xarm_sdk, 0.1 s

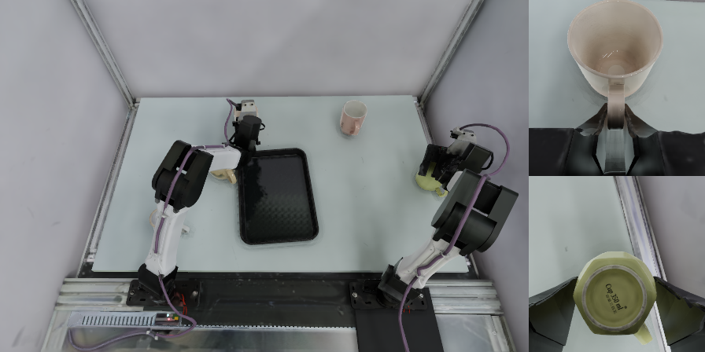R 385 -519 70, 78 -18 -60, -24 -97 -2, 86. L 547 97 53, 91 7 -41, 8 -100 0, 14. Camera -178 4 947, 52 3 -86, 2 -100 -2
right.set_servo_cartesian([384.5, -519.5, 70.4, -178.3, -53.5, -15.0])
right.set_gripper_position(842)
left.set_servo_cartesian([546.8, 96.9, 52.7, -179.7, -65.5, 4.3])
left.set_gripper_position(133)

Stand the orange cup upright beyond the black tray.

right.set_servo_cartesian([384.6, -519.9, 70.7, -178.5, -53.6, -14.8])
right.set_gripper_position(440)
left.set_servo_cartesian([544.8, 100.1, 51.8, -177.8, -64.8, 2.5])
left.set_gripper_position(456)
